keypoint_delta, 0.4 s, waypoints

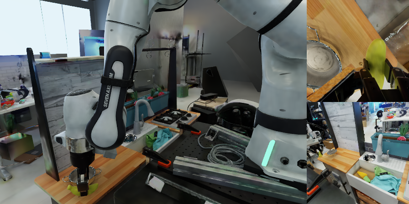R -234 463 509, -7 100 2, 31 4 -95, 24. Camera 509, 0 29 96, 100 0 0

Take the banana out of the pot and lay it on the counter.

R495516502507501482492500529
